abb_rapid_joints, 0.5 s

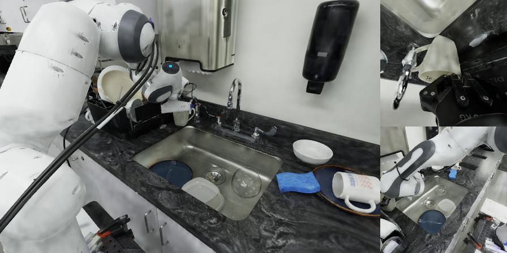R joints 13 37 18 -102 36 174 -60, 700 367 89, 44 47 -77, -74 67 -2, 12. Camera 1 -376 507, 66 59 -46, 66 -75 -2
MoveAbsJ [12.5,36.7,18.4,-102.4,36.0,174.3,-60.3], vmax, fine, tool0;
g_MoveTo 12.1;

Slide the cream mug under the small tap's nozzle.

MoveAbsJ [1.1,33.1,31.5,-108.5,37.7,171.5,-72.9], vmax, fine, tool0;
g_MoveTo 0.0;
